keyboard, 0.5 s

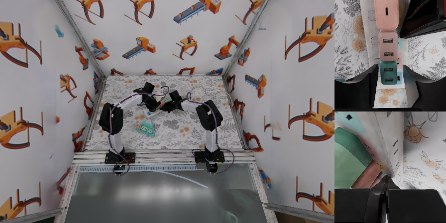R -34 903 526, -55 78 30, 33 54 -77, 0. L -101 879 517, 39 89 23, 52 -1 -85, 44. Camera 943, 1 87 48, 100 -1 0

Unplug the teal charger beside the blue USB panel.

R> d10 f21 s10 k3 l3 L> d2 r5 w3 i1 x44
